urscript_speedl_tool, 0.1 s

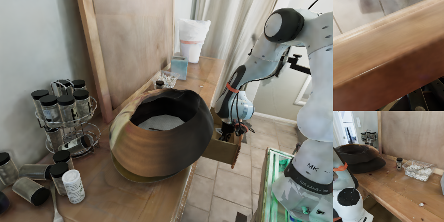R 367 731 795, -6 97 -22, -64 -21 -74, 4. Camera 789, 3 53 85, 100 -6 0

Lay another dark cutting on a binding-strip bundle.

speedl(in_tool([0.000, 0.000, 0.000, 0.00, 0.00, 0.00]), a=5)
rq_move(200)
